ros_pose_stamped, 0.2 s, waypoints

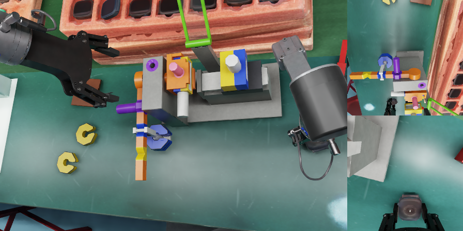R 267 -222 17, 1 0 -100, 32 -95 0, 40. L 311 75 264, 3 -34 -94, 100 7 1, 66. Camera 149 -197 696, 21 34 -92, 8 -94 -34
right_pose: {position: {x: 0.2665, y: -0.2218, z: 0.0174}, orientation: {x: 0.987, y: 0.163, z: 0.003, w: 0.000}}
right_gripper: {position: 0.0405}
left_pose: {position: {x: 0.3112, y: 0.0751, z: 0.2635}, orientation: {x: 0.671, y: 0.720, z: -0.117, w: 0.131}}
left_gripper: {position: 0.0660}

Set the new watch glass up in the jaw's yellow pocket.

right_gripper: {position: 0.0000}
left_pose: {position: {x: 0.3113, y: 0.0753, z: 0.2635}, orientation: {x: 0.671, y: 0.720, z: -0.117, w: 0.132}}
left_gripper: {position: 0.0662}
